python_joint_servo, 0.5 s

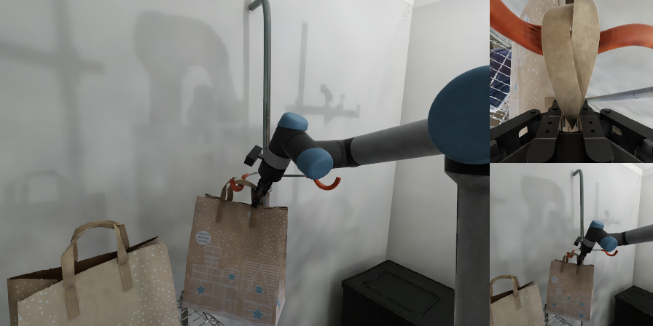R joints -197 -84 100 -133 -83 -46, 646 -26 319, 47 -1 -88, 44 -86 25, 10. Camera 44 609 596, 71 -68 -17, -69 -72 1
arm.servo_j([-3.441, -1.460, 1.738, -2.324, -1.443, -0.795])
arm.gripper.move(0.010)

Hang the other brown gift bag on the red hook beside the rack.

arm.servo_j([-3.443, -1.457, 1.745, -2.332, -1.451, -0.807])
arm.gripper.move(0.000)
